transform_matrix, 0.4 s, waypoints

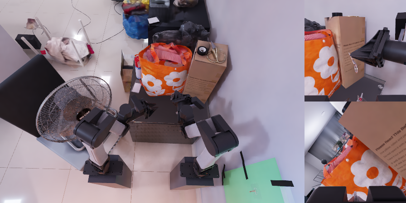R 399 -131 296, 100 -5 0, -3 -65 -76, 5. L 319 -14 266, 53 -85 -2, -85 -53 1, 21. Camera -119 4 1101, 49 0 -87, 2 -100 1
right matrix: -0.037 -0.031 0.999 0.399 -0.759 -0.649 -0.048 -0.131 0.650 -0.760 0.001 0.296; gripper: 0.005
left matrix: 0.019 -0.847 0.532 0.319 -0.008 -0.532 -0.847 -0.014 1.000 0.011 -0.017 0.266; gripper: 0.021

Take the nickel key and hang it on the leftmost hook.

right matrix: -0.036 -0.028 0.999 0.399 -0.759 -0.649 -0.046 -0.131 0.650 -0.760 0.002 0.296; gripper: 0.000
left matrix: 0.020 -0.780 0.625 0.350 -0.004 -0.625 -0.780 -0.076 1.000 0.013 -0.016 0.266; gripper: 0.022
